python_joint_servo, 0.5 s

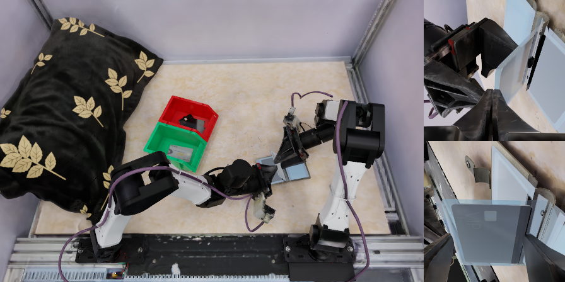R joints -9 125 74 -70 -56 -38, 273 -220 46, -15 87 -48, 12 -46 -88, 59. L joints -67 121 57 42 7 95, 229 -193 73, 24 -90 -37, -8 37 -93, 0. Camera -161 -34 953, 49 4 -87, 0 -100 -4
right.servo_j([-0.160, 2.178, 1.298, -1.215, -0.969, -0.667])
right.gripper.move(0.059)
left.servo_j([-1.167, 2.114, 0.995, 0.733, 0.130, 1.651])
left.gripper.move(0.000)

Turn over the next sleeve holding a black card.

right.servo_j([-0.159, 2.177, 1.299, -1.226, -0.969, -0.670])
right.gripper.move(0.054)
left.servo_j([-1.167, 2.129, 0.990, 0.709, 0.156, 1.656])
